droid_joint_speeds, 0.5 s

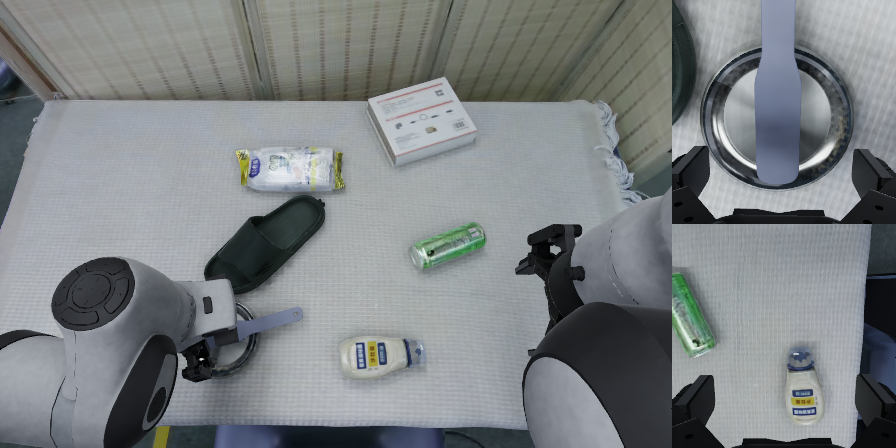R joints 0 -41 0 -153 0 112 46, 331 -251 327, 1 -1 -100, -100 1 -1, 85. L joints -1 -10 -12 -168 -6 158 23, 324 186 98, -1 0 -100, -97 -26 1, 85. Camera 258 -26 765, 37 0 -93, 1 -100 1

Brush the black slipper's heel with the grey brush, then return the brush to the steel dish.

[0.00, 0.00, 0.00, 0.00, 0.00, 0.00, 0.00, 0.00, 0.03, 0.00, -0.03, 0.00, -0.01, 0.00, 0.01, 0.00]
